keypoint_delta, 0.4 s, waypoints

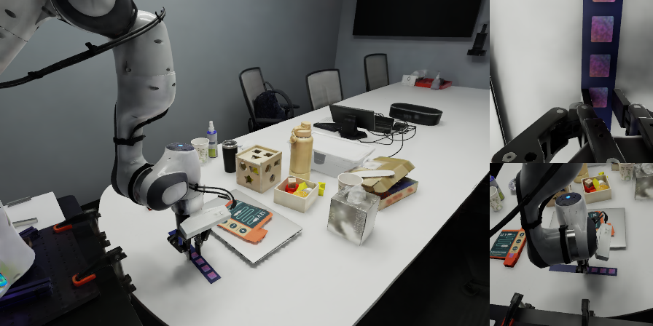R -164 614 650, 0 100 0, -78 0 -62, 27. Camera 629, -1 44 90, 100 2 0

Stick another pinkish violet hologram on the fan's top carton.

R502501500503500503496500498
